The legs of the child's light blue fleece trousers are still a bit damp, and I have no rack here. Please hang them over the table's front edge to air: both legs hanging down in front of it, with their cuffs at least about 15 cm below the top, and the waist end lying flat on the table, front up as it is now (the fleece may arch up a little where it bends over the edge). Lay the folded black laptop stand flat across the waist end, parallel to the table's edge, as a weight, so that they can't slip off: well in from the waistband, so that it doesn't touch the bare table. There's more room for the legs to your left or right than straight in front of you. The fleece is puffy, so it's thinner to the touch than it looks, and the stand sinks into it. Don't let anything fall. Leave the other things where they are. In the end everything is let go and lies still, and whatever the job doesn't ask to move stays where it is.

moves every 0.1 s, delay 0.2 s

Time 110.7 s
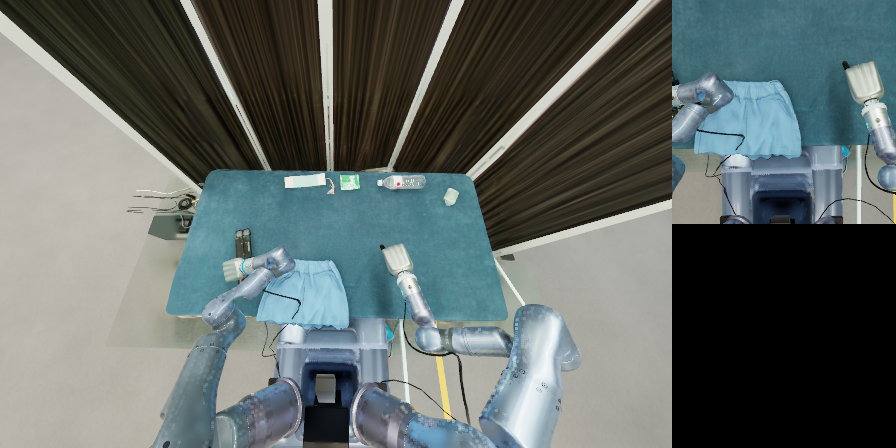C569 R550689284485599502469493595089e597604231 L401709288494586550402505479084e429634240

L500506500
L499504500
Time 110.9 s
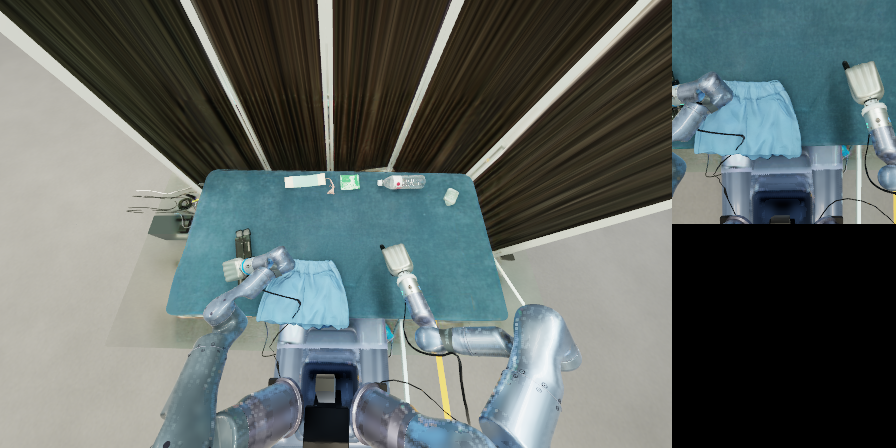C569 R550689284485599502469493595089e597604231 L401710288494586550402505479084e429634241

L500501501500501501460
L500500501500501501460
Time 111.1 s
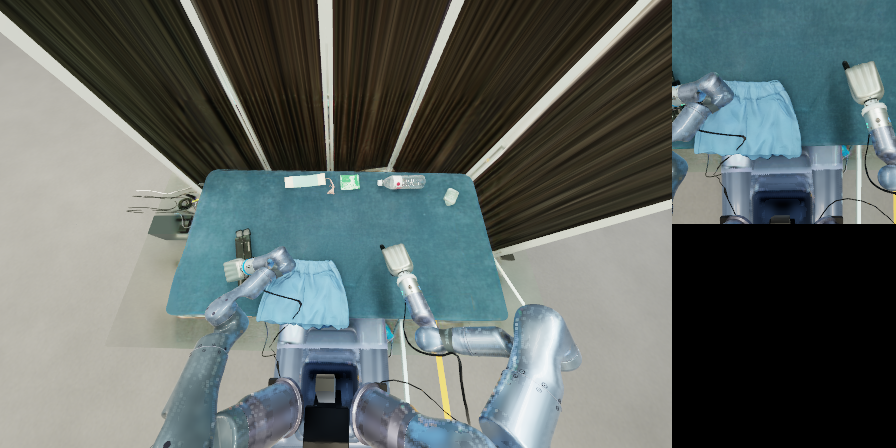C569 R550689284485599502469493595089e597604231 L401711288494586550402505479084e430635240

L499499501500501500460e498496503
L499499501500500500460e498496503
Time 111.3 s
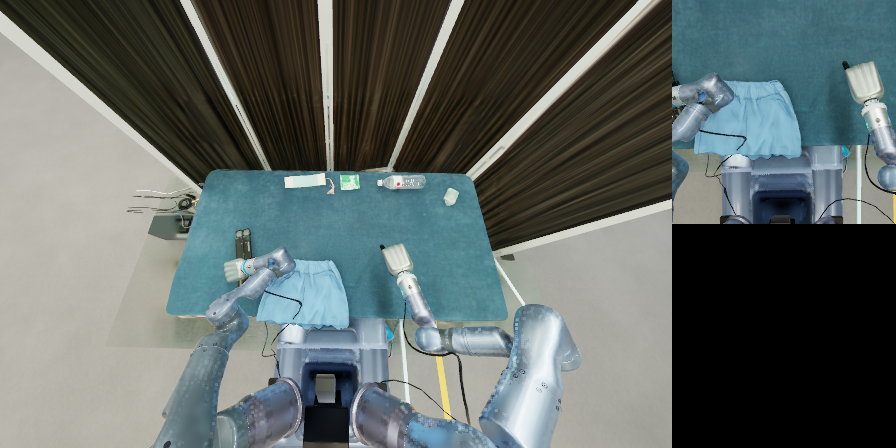C569 R550689284485599502469493595089e597604231 L401711288494586550402505479065e430635241

L498499500499500501460
L499499500500500501460
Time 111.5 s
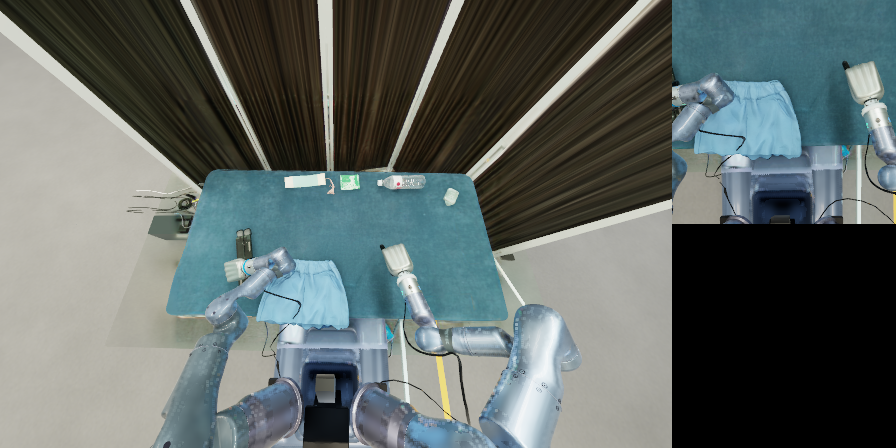C569 R550689284485599502469493595089e597604231 L401711288494586550402505480063e430634241

hold
hold
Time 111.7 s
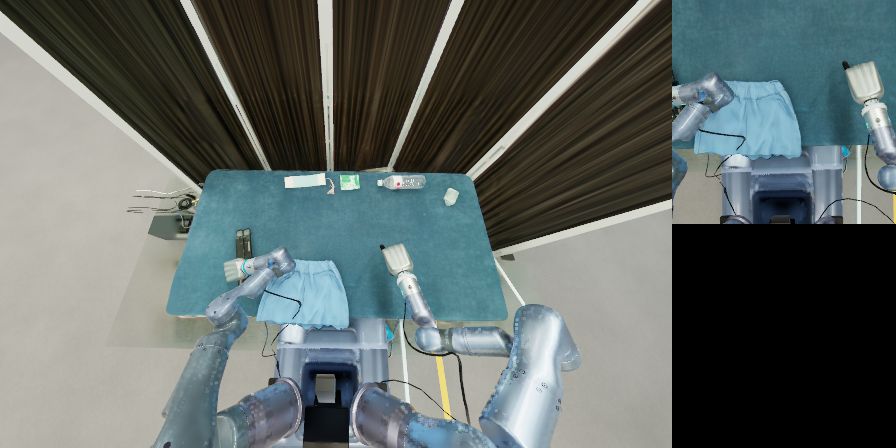C569 R550689284485599502469493595089e597604231 L401711288493586550402504480063e431634241

hold
hold
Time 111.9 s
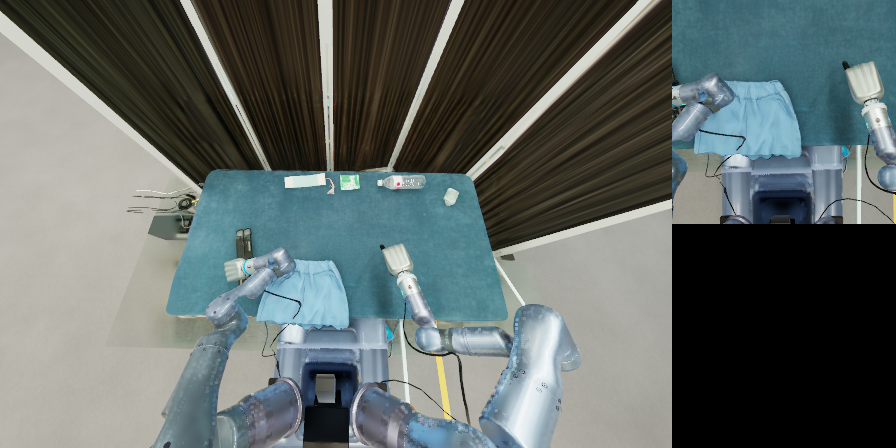C569 R550689284485599502469493595089e597604231 L401711288494586550402505480063e430634241

hold
hold
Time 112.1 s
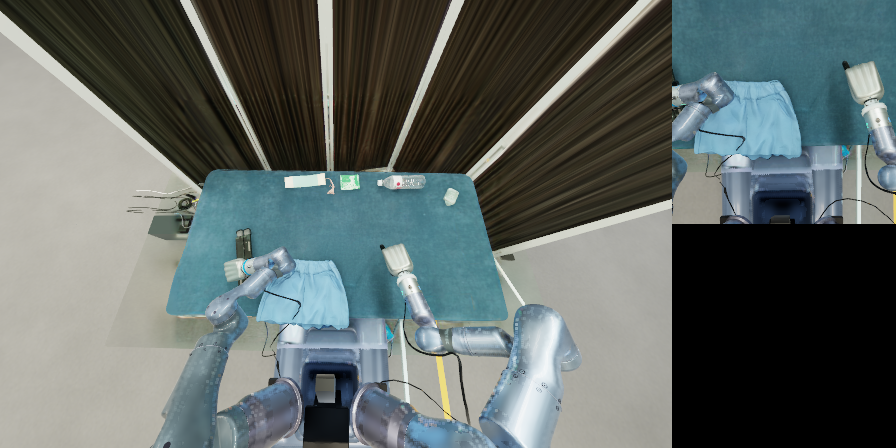C569 R550689284485599502469493595089e597604231 L401711288493586550402504480063e430634241

L500495500
L500490500
L504480498500504500490
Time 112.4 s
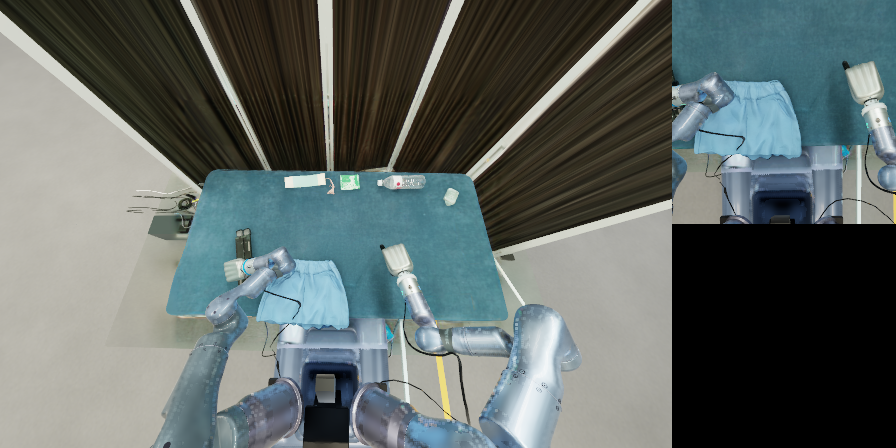C569 R550689284485599502469493595089e597604231 L401711288493586550402504479063e430634241

L508472496499508500490
L513474492499515500490
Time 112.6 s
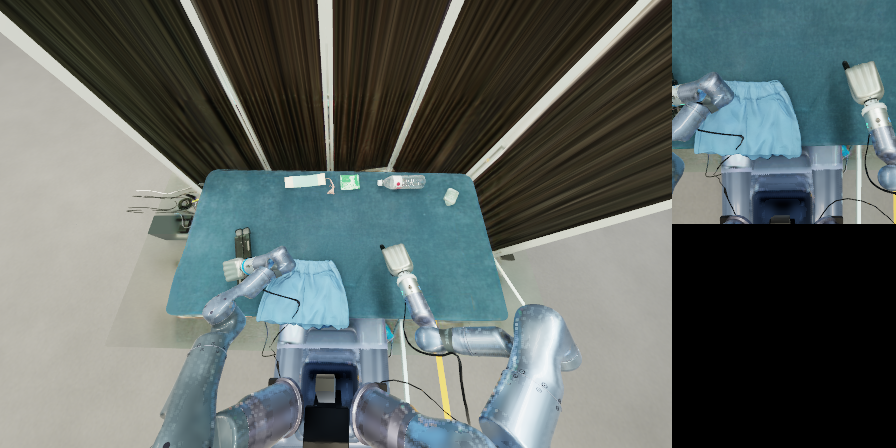C569 R550689284485599502469493595089e597604231 L401708288494586550402505481063e428633241

L519479490500520500490e471494491
L522487487500521500490e476493493
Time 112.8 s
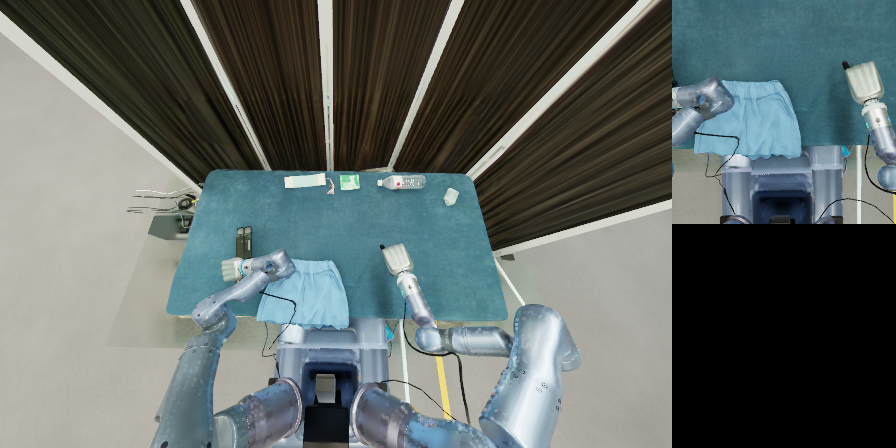C569 R550689284485599502469493595089e597604231 L404702287499586550401505489063e422632240

L524490488499522500490
L525493487499523500490
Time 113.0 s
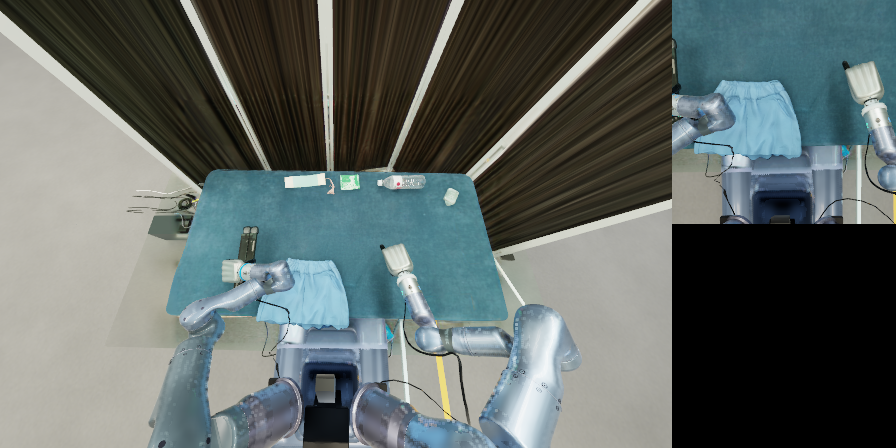C569 R550689284485599502469493595089e597604231 L409698285506586550400505504063e417631238

L524493489500522500490
L525495488500522500490
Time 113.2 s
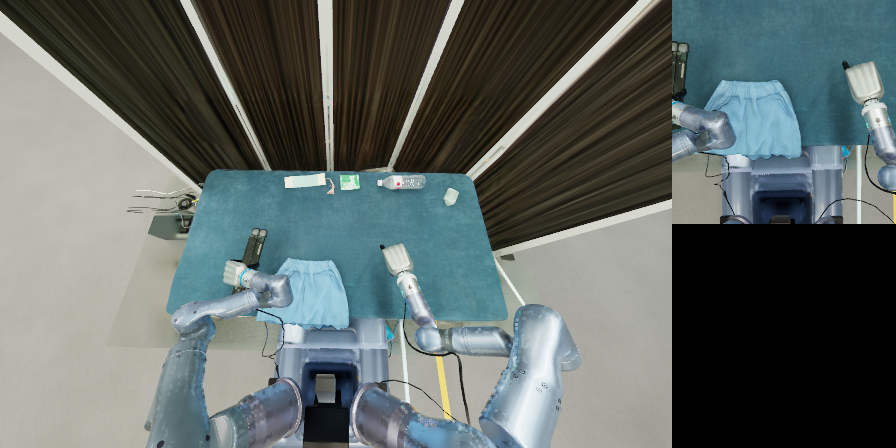C569 R550689284485599502469493595089e597604231 L414696282515587548402505520063e413630237

L526495489500522500490
L525497489500522499490
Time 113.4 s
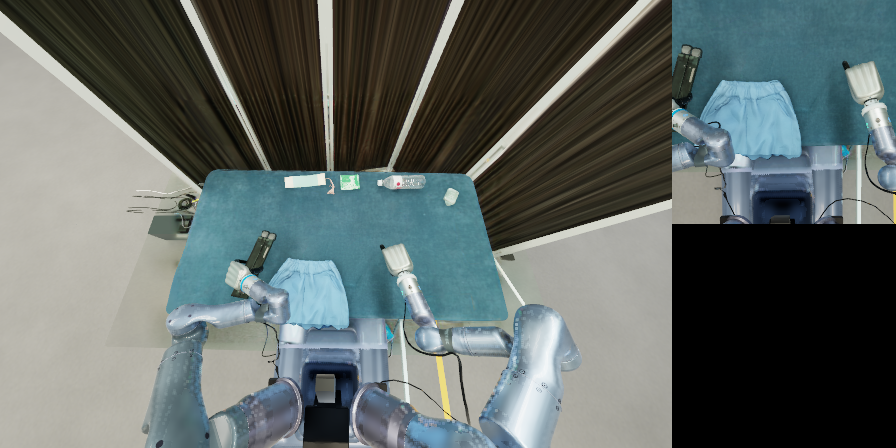C569 R550689284485599502469493595089e597604231 L419695280522587545407505536063e411630236

L525498489500523499490
L525500489500523499490
